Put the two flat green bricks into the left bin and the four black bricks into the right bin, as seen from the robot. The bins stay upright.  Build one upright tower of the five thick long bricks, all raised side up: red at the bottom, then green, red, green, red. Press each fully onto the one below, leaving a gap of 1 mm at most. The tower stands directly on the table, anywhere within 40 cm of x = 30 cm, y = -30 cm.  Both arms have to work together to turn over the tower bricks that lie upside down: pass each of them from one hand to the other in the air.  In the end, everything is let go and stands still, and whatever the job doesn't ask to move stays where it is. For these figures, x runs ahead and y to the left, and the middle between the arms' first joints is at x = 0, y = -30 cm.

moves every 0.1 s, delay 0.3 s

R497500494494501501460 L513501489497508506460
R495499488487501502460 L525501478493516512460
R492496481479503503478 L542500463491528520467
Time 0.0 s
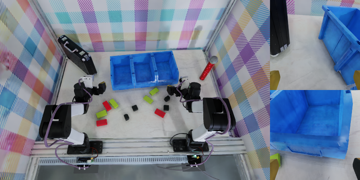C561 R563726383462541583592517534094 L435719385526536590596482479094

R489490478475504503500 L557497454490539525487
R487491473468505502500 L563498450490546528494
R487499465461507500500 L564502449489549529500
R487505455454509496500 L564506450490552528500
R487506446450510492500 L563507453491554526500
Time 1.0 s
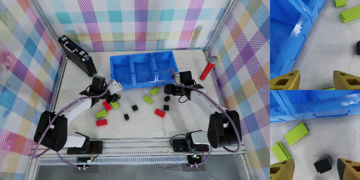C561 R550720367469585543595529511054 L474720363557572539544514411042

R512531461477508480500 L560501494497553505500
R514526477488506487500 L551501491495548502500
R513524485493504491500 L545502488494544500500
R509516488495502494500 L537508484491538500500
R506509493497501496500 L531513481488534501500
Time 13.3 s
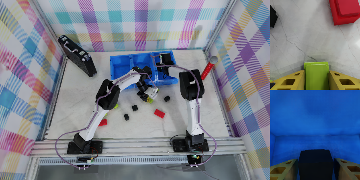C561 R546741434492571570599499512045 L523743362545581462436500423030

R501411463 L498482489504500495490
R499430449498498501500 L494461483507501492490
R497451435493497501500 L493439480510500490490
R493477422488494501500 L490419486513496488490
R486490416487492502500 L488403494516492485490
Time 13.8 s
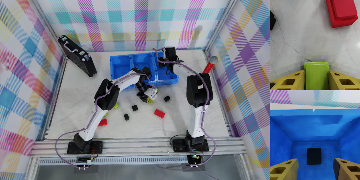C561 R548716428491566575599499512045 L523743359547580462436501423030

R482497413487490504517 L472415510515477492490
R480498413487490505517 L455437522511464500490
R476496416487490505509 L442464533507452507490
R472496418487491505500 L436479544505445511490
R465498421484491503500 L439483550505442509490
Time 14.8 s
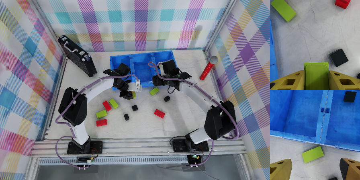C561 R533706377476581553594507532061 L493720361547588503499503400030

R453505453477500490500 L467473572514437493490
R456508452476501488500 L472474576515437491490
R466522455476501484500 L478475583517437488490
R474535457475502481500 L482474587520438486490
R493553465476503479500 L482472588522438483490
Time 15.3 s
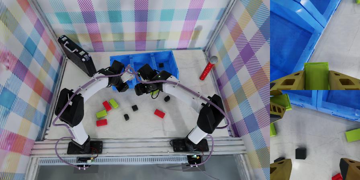C561 R506705359473592530590513542061 L480720378530590532563507423030

R507561472478503478500 L481469588525438481490
R515555477484503482500 L480484579521448484490
R513544481488502487500 L479501569517457488490
R511530484493502492500 L480514552511471494490
R510526485494502495500 L482519541507480498490
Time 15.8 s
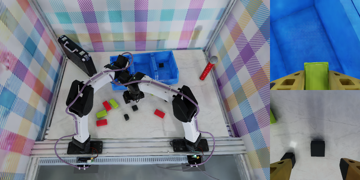C561 R494723351493599508592504540061 L477724403509584554598503479030

R509519485495501496500 L486513533506487500490
R507511486496501496500 L488506532506491501490
R507506487496501497500 L488499530507492501490
R508505487496501496500 L487500525506493502490
R509505486495501496500 L485499518505494502490
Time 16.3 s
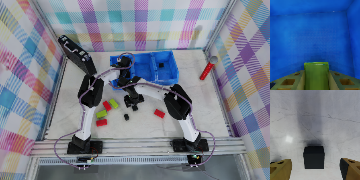C561 R495734350498600503592500539061 L474741414497585553600500505030

R510505485495501495500 L484498513504494502490
R510505485495501495500 L484498511503494502490
R510505485495501495500 L484498510503494502490
R510505485495501495500 L484498510503494502490
R510505485495501495500 L484498509503495502490
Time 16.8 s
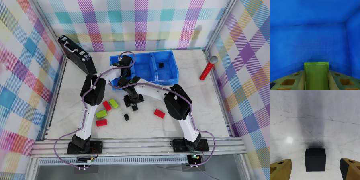C561 R495734351497600504592501539061 L475742419497584555600500506030

R509504486495501496500 L483498509503495502490
R508503487496501496500 L483498509503495502490
R507501490497500497500 L483498509503495502490
R506500492498500497500 L484498509503495502490
R506499493498500497500 L484498509503495502490
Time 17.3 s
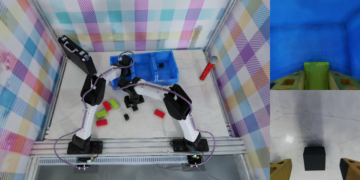C561 R496735349499600502592500538061 L475742419497583555600500506030

R505499494498500498500 L485498508503495502490
R505499494498500498500 L487498507502495502490
R505498494498500498500 L488498506502496502490
R505498494498500498500 L488498506502496502490
R505498494498500498500 L488498506502496502490
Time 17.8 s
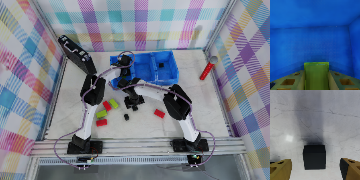C561 R496735349499600501593500538061 L474742420496583555600500507030

R505498494498500498500 L488498506502496502490
R505498494498500498500 L488498506502496502490
R505499495 L489498506502496502490
R504499496 L491498504502497502490
R502498498 L495498502501498502490
R501498499 L498498501
R501498499 L499498501
R500498499 L499498501
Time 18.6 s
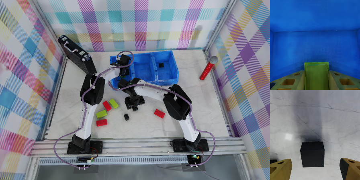C561 R497736347501600500593499538061 L472742421494583556600500510030

R500497500 L499498500
R500497500 L499498500
R500497500 L499498500
R498507499500499500500 L499498500501499501516
R496516498 L499498500501499501516
R495522498500498500500 L499498500501499501514
R492525500 L500495500
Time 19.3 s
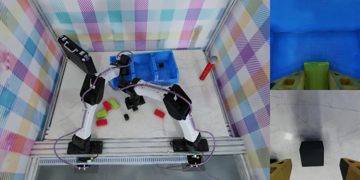C561 R497736347502600499593499538061 L471742421494582556599501510030

R491517504502498503460 L501493501
R490509506503499504460 L501493501
R490503507503499504460 L501493500
R491502507503499504470 L501493500
R491502507503499504470 L502493500
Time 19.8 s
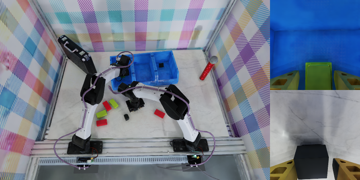C561 R498742345505600497592497539037 L471743421492583556599502511045

R491502507503499504470 L502493500
R491487506505499507490 L502478500503500499500
R492471506508499510490 L502464501505500498500
R494447504511499514490 L502441501508500497500
R494425504514499519490 L502419501511500496500
R495409506517499522490 L503397502515500495500
R499407506517500521490 L504380506518500494500
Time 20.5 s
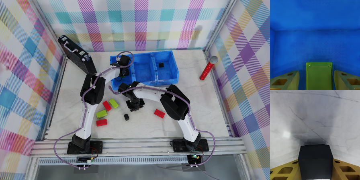C561 R499741345503600498592498539031 L471743421492583555599502511045

R519426512517501517490 L513378503519504493500
R539444519517503513490 L521385497518507494500
R557466527518505508490 L539411483513516496500
R564476539520507507490 L556433473509523498500
R561481546522506506490 L573451464506530499500
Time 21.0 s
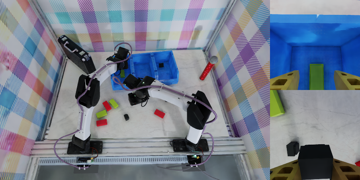C561 R502711345479596516591513540031 L471717423495576565599496511045

R559482551524505505490 L581458459505534499500
R553480559526505504490 L577458455506535498500
R550479564527504504490 L571456453507535497500
R541477573527504502490 L564455446507536497500
R535476578526504501490 L560456441507536496500
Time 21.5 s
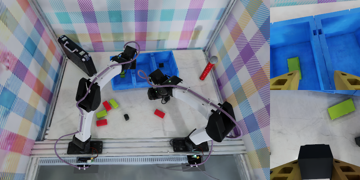C561 R530711357479593531595512528031 L493711413512576564598499483045

R524476584525504500490 L556457436508536495500
R518479589523504499490 L554458433508536494500
R513474595524505499490 L551464434508535494500
R512469598525506499490 L549468436508534493500
R511477595523506498490 L538490454505526495500
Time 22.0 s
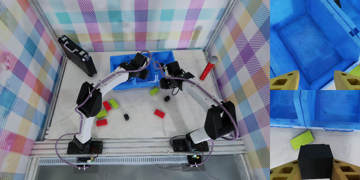C561 R545713380484587547598507520031 L511711392531579552585502447045

R513488592520507497490 L527511470502518496500
R512510577514505496490 L518524486501511497500
R510525564509504496490 L516536493499508499500
R508528551506503496490 L516539495499507499500
R506524546506502496490 L516538495500506498500
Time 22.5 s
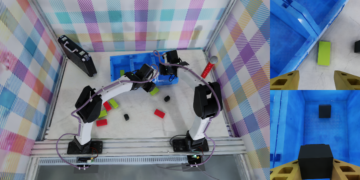C561 R546717406487581557599505515031 L520717377541582541569502428045

R506516544508502497490 L515524495502506495500
R507511543509502497490 L517510497504506493500
R508505539509502497490 L519496499505506492500
R508502537509502497490 L519489499504506492500
R509492531509502497490 L517487498504505492500
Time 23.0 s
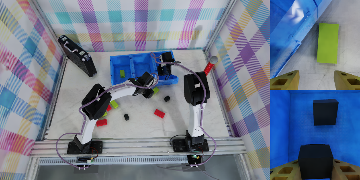C561 R545737417490586550599503514031 L519737376535586536568502427045

R510491525509502497490 L516488496503505493500
R510491520508501497490 L515488496503505494500
R510491519507501497490 L514489495502505494500
R510491519507502497490 L514489495502505494500
R510491519507502498490 L514489495502505495500
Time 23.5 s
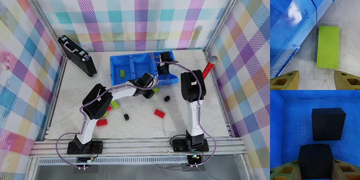C561 R544741422491586551599503514031 L521738377537585538568503427045

R511491519507502498490 L514489495502505495500
R511491519507502498490 L514489495502505495500
R510491519507502498490 L514489495502505495500
R510491519507502498490 L514489495502505494500
R510491519507502498490 L513489495502505495500
R511491519507502498490 L511490495502504496500
R511491519507502498490 L509491495502504497500
R510491516507502498490 L508491496502503497500
R507491514506501498490 L508491496502503497500
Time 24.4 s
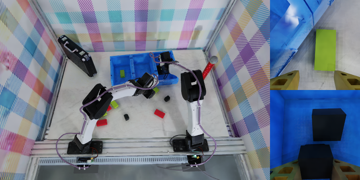C561 R545741422491585551599502514031 L522737377540584537567501426045

R506491514506501498490 L507492496501503497500
R506491514506501498490 L507492496501503497500
R506491514506501498490 L507492496501503497500
R506491514506501498490 L507492496502503497500
R506491514506501498490 L507492496502502497500
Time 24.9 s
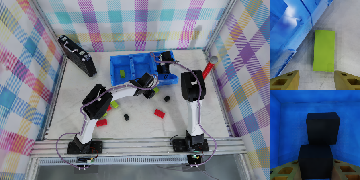C561 R546741423491585552599502513031 L522737376540584537566501425045

R505491512506501498490 L506492496502502498500
R504491509505501499490 L505492497501502498500
R502493506503500499490 L504492497
R500494504 L504492498
R500494504 L504492498
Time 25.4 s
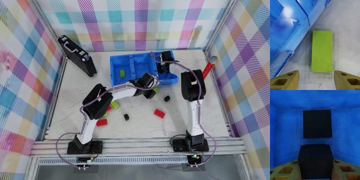C561 R547741425493584554599500513031 L523737376541583537566501425045

R500495503 L504492498
R500497502 L504492498
R500498501 L504492498
R500498501 L504492498
R500498501501500500515 L511496501501503498500
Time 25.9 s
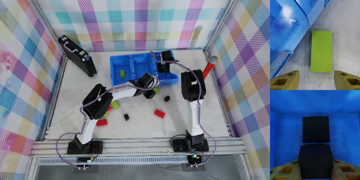C561 R547740426493583556599499513031 L523737376541583537565501424045

R500498501501500500515 L518501503501504498500
R500498501501500500513 L519510506502503498500
R500498501 L517519507
R500498501 L511524506
L509521506
L507512506
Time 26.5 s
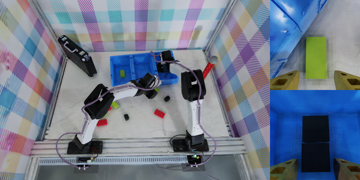C561 R547740427493583556599499513044 L527738376544582536563500422045

L506506505
L505502504501500499460
L504503503500501500460
L504503503500500500471
L504503503500500500471
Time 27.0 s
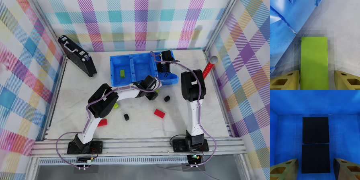C561 R547740427493582556599499513044 L528744377544582536563501422038

L503503503500500500471
R500484500502500501500 L503503503
R500469500504500501500 L503503503
R500447500507500502500 L503503503
R500425500510500502500 L503503503
R500408493511499502500 L502490496501500499490
R500402487511498502500 L499476487502500497490
R501425464503493500500 L496457476503500496490
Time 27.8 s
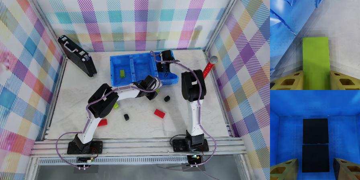C561 R547735427493581558599500513044 L529744377544582536562501422031

R502453443495489497500 L493437468504500494490
R502483424486485495517 L492419466506499491490
R501505413480483494517 L491411467507497490490
R498514411478481494509 L477420471504492492490
R497513410479480494500 L464432474501487494490
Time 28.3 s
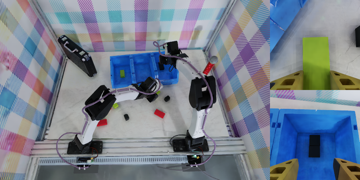C561 R549707418491575565598496519052 L530733369549579536559500419031

R496509409480480495500 L442458488495478497490
R496506409480480496500 L426477502491471499490
R494507408479480496500 L417492515487466501490
R494510407478479496500 L412499526485462502490
R494528420477483496500 L414500534484460502490
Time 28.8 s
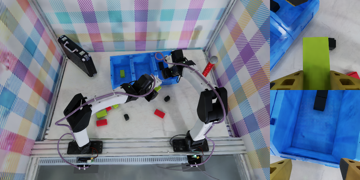C561 R553711392490587547593492535061 L524708360555572543565496424031

R495544434477486496500 L419500535484460503490
R495552454480491498500 L428496540483461504490
R495552467484494499500 L438491548484461504490
R494543479489496501500 L444503552482463506490
R492534486494497503500 L443518546478464509490
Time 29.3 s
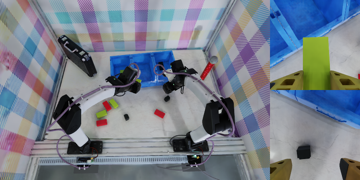C561 R553718369490596527585493553061 L496708372534581548591486460031

R491519490497497504500 L451541530477473512490
R490511491497497504500 L461556515477480513490
R491507490496498504500 L471561501480488513490
R491507487495498503500 L478556498483492511490
R492507486494498503500 L482544498487495509490
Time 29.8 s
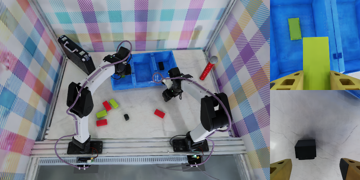C561 R554730365492598520584495555061 L480714397511591539599487503031

R492507485494498503500 L482534502490495508490
R493507485494498503500 L482526503492495507490
R492507485494498503500 L482522501492496507490
R493507485494498503500 L483513498494496506490
R493507484494498503500 L483506496495496505490
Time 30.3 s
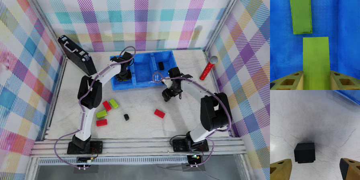C561 R554730366492597521583495555061 L479734398503597524600495507031

R493507484494498503500 L483501494496496505490
R493507484494498503500 L483499494497497505490
R493507484493498503500 L483499494496497505490
R493507484493498503500 L483499494496497505490
R494506485494498502500 L483499494496496505490
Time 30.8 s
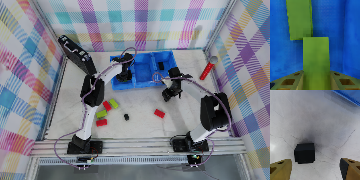C561 R554730366492597522583495555061 L479737399502597523600497507031

R494506486494498502500 L484500495497496504490
R495506486494498502500 L483501494496496505490
R495506486494498502500 L483501494496497505490
R496506486494498501500 L483501494496497505490
R496506486494498501500 L483501494497497505490
R496506486494499501500 L483501494497496504490
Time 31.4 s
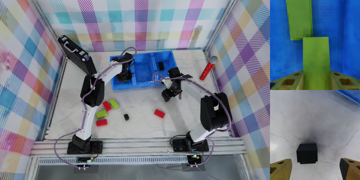C561 R553731366491597521583496555061 L479737399502597523600497507031

R496506486494499501500 L483501494496496504490
R496506486494499501500 L483501493496496505490
R496506486494499501500 L483501493496497505490
R497506486494499501500 L483501494496497505490
R497506487495499501500 L483501494496497505490
R499505490496499501500 L483501494496496505490
R499503492496500501500 L483501494496496505490
R499502493497500501500 L484501494497496505490
R500502493497500500500 L484501494497497505490
R500502494497500500500 L483501494496497505490
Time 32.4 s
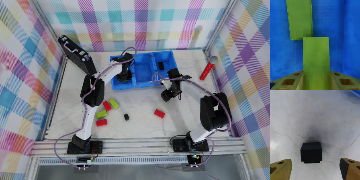C561 R552732364489598519583498556061 L479737399502597523600497507031

R500502494497500500500 L483501494496497505490
R500502494497500500500 L483501494496496505490
R499510494497500500500 L484501494497496504516
R498519494 L484501494497496504516
R497527494 L484501494496497505514
R496529499 L484501493496497505500
R495523504 L484485494499497503500
R494518508504501502500 L485469495503497501500
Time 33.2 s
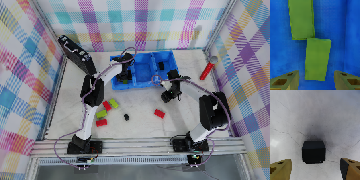C561 R552735362490598515582499557061 L478737399501597522600497508045

R495509508504501502460 L485446495508496499500
R496504508503501502460 L485422495513496497500
R497502505502501502460 L482409485514495496500
R498502503501501502470 L479409475512494497500
R498502503501501502471 L471444451501492502500
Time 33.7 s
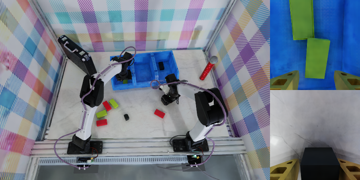C561 R551743361490598515582499558031 L478730400504596527600494508045

R498502503501501501471 L464480433491489507500
R498487500504501503490 L454509423483488510500
R499473497507501504490 L450518422482487510500
R501451492512501505490 L440515434487487509500
R502431490516501507490 L432508444492487507500
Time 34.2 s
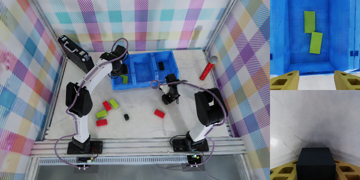C561 R551743361490598515582499558031 L474709390507593535599489512045

R503424494516503507490 L433503459496488505500
R504428497513505507490 L435501470498488504500
R503448522507511505490 L450501479500491503500
R502462547504516505490 L462501482500495503500
R501477565501520504490 L476498487501498502500
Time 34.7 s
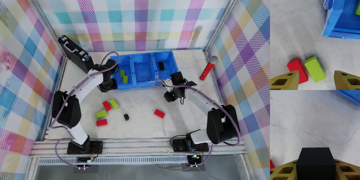C561 R552722360484593533582494557031 L453718366496598518596499526045

R504490571498523503490 L484495490
R505493571498524503490 L489494492
R507491572499524503490 L489494491
R510491572500525502490 L489494490
R511493571499525501490 L489494489
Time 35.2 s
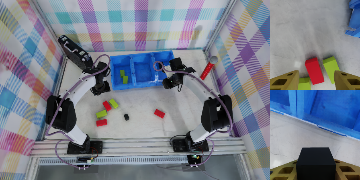C561 R548715379485592535590499543031 L446719364495598518596500529045

R511513556495521498490 L489494489500498502500
R512532542491517497490 L489494489500498502500
R513545523488512495490 L489494489500498502500
R514548513488509495490 L489494489500498502500
R514540509491506495490 L489494489500498502500
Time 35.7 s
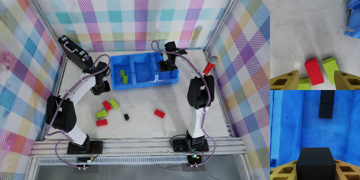C561 R546717408489593536598503522031 L446719365495598518596500529045

R513531511493505496490 L489495491
R512522513496505496490 L491497493499498502500
R512517512497504496490 L493501495498498502500
R512509506498504496490 L494503495498499503500
R513502505499504497490 L494503495498499503500
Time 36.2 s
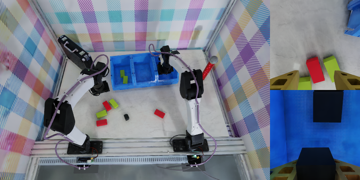C561 R546738414494598521599503516031 L445717364496598521595498530045

R513498504500504497490 L494502495498499503500
R512496505501504497490 L495502495498499502500
R512497505500504497490 L495502495498499502500
R512497505500504497490 L495502495498499502500
R512497505500504497490 L495502495498499502500
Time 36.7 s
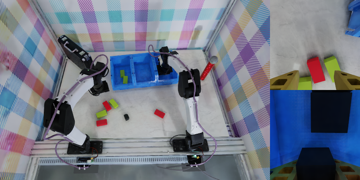C561 R546741414494598519599503516031 L445717363495598520595498530045

R513498504500504497490 L495502495498499502500
R513499503500504497490 L495501496
R513499503500504497490 L496501497
R513499503500504497490 L497500498
R513499503500504497490 L498500498
R513499503500504497490 L499500498
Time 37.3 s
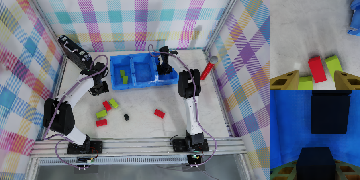C561 R546741414494598519599503516031 L444718363494598519595500530045

R511499503500503497490 L499500498
R507499503500502498490 L499500498
R503500501
hold
hold
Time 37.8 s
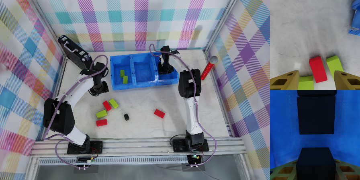C561 R549741415497598519599501513031 L444718363494598519595500530045

hold
hold
hold
hold
R500500500500500499515
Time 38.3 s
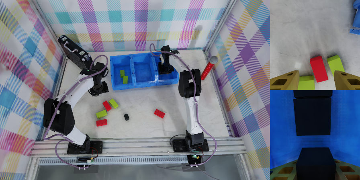C561 R549741415497598519599500513031 L443718362493598519595501530045

R499500500500500500515
R499500500500500500514
hold
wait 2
R499484499504500501500
R499469497508500502500
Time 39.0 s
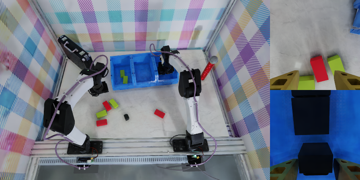C561 R549741415498598519599500513045 L443718362493598519595501530045

R499445495513500503500
R499419496520500504500
R496399498526498505500
R494396495528495505500
R488420474521486502500
R483446456514477498500
R475471440507467494500
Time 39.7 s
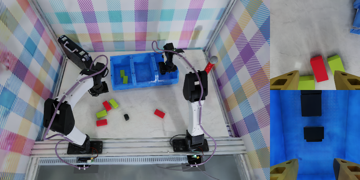C561 R551724410496596528599501512045 L443718362493598519595501530045

R469481435505461492500
R467484434505459492517
R467484433504458493517
R464485433504457493509
R462487431502456493500
